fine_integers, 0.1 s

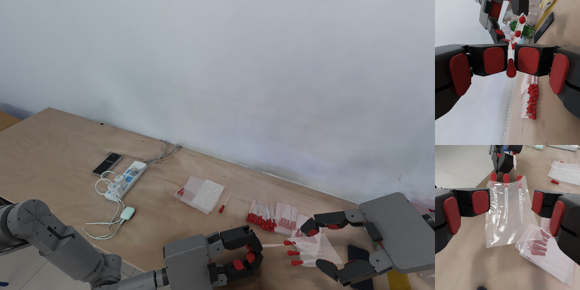R 391 -283 150, -1 83 -56, 100 2 1, 53. L 408 -135 163, 29 -96 -3, -30 -6 -95, 1. Base. Camera 133 0 805, 75 0 -66, 0 -100 -1
39106,-28330,14979,-16107,-16502,-8618,5315,40802,-13546,16264,6692,-21444,21824,138,0,0,0

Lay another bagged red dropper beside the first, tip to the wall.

39105,-28338,14966,-16110,-16504,-8615,4247,41054,-13566,16259,6794,-21437,21830,0,-20,2,-3
